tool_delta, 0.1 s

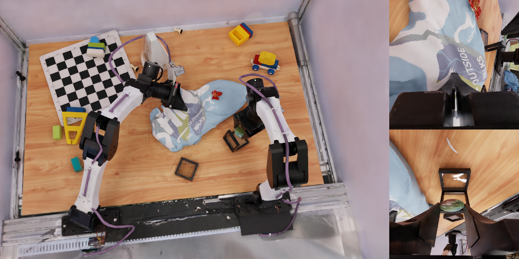R 171 1188 378, -3 100 -3, 53 -1 -85, 42. L -36 1227 484, 87 50 -3, 41 -74 -54, 0. Camera 1274, 0 95 31, 100 0 0

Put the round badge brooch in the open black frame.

R500500499500500500488 L498487491506500504500
